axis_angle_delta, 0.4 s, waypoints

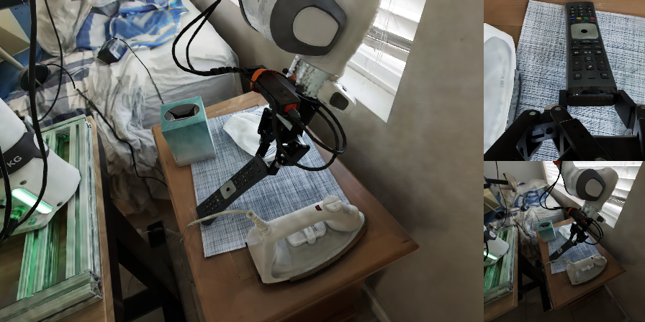R 435 -136 101, -54 0 -84, 1 100 0, 52. Camera 280 -498 542, 19 65 -73, 90 -41 -13

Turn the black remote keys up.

position: 3.3 0.3 -3.9; rotation: 0.01 -1.00 0.00 15.7; gripper: 1.3
